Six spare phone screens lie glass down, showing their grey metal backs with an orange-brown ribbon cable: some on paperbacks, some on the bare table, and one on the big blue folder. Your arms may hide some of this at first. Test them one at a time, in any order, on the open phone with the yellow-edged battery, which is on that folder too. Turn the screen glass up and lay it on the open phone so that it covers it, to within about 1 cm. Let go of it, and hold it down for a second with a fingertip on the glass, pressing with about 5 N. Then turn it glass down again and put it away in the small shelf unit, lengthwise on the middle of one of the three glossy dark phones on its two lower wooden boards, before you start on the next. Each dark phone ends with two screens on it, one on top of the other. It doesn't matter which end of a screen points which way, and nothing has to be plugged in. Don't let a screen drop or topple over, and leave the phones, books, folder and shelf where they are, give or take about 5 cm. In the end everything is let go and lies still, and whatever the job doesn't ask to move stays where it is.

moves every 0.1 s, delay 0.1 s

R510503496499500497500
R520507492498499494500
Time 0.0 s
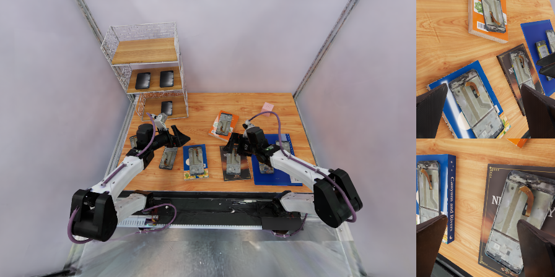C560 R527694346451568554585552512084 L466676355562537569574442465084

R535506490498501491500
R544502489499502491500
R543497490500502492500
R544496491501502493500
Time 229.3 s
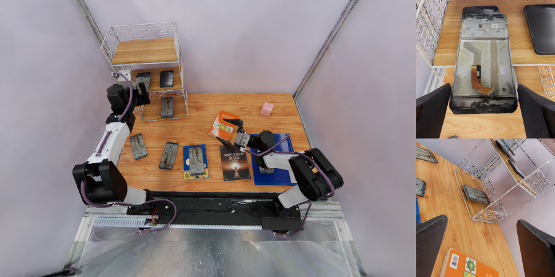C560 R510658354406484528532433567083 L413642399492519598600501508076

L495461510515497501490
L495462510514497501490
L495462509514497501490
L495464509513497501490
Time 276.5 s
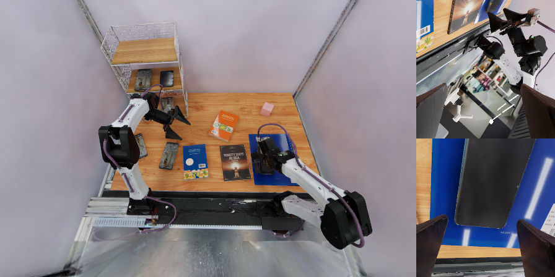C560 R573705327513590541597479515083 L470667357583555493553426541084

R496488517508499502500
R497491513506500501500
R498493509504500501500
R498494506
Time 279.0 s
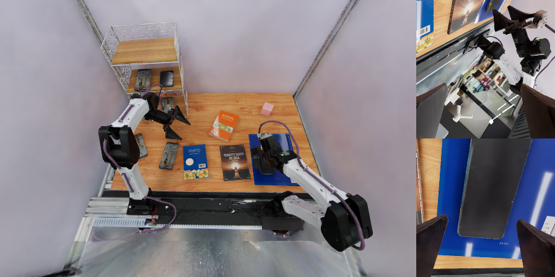C560 R571702333511586550597480513083 L470667357583555493553426541084

R503523498
R503518498499500500500
R504514499
R504511499499500502500
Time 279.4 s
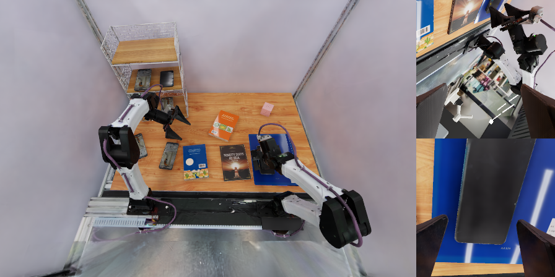C560 R572707332512587549597480512083 L470667357583555493553426541084

R503511498499501505500
R501511496499504509500
R498512494500507513500
R498511493500508514500
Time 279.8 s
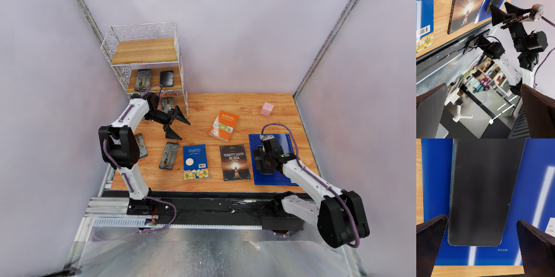C560 R575708332512587548598482507083 L470667357583555493553426541084

R497510494501509515500
R496509496501506512500
R494509497500503509500
R492508498500501506500
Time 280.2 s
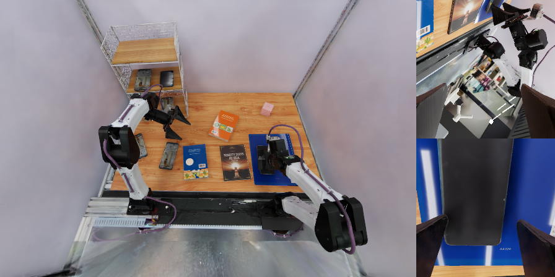C560 R577709331509588547600491498083 L470667357583555493553426541084

R492507498500500505500
R493507498500500505500
R493507498500500504500
R494506498500500504500
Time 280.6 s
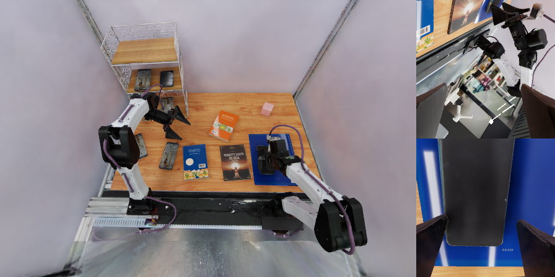C560 R577709331508587548600493497083 L470667357583555493553426541084

R496506497
R497505496
R498505495
R500504495
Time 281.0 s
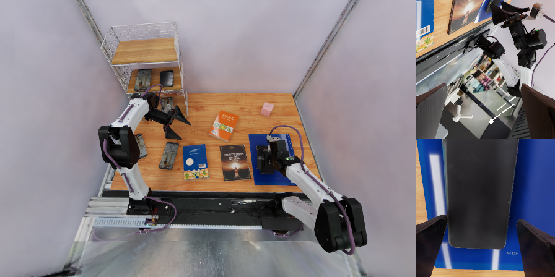C560 R576710332505587550600496497083 L470667357583555493553426541084

R500504495
R501504495497499499500
R501504495497499499500
R501504495
R501504495
R501504495
R501504495
R501503495
R501503495
R501504495
R501499500499499499500
R500494505501500499500
R500488507502500499500
R499482509503499499500
R498476507
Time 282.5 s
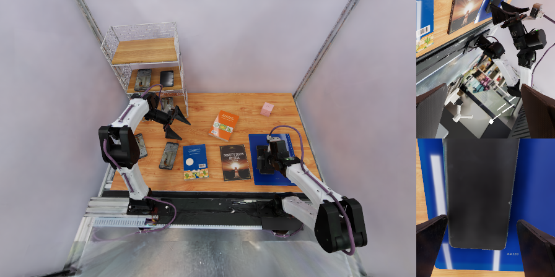C560 R575710332505587550600496497083 L470667357583555493553426541084

R498471506
R498463508503499498500
R498456511505499497500
R493456512503497493500
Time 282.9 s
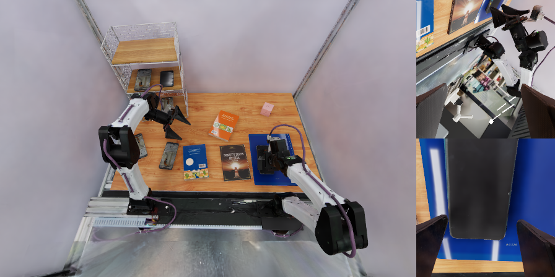C560 R575708330505588547600495497083 L470667357583555493553426541084

R490459509501495489500
R483463510500492486500
R479467512500490484500
R487473512502494488500
